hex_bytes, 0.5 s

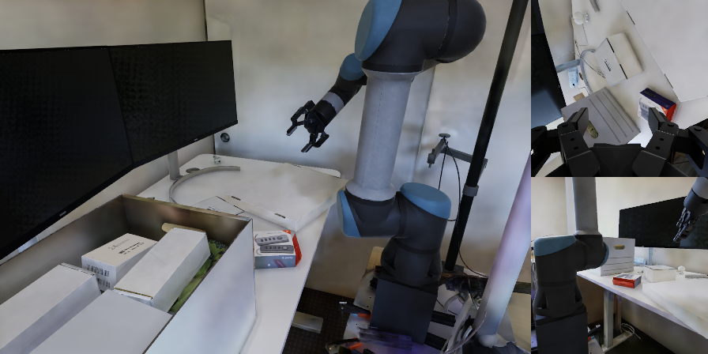R 104 326 1008, -66 59 -46, 66 75 1, 68. Camera 588, 0 41 91, 100 0 0

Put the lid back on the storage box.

A53C8D3B9A6665160D345
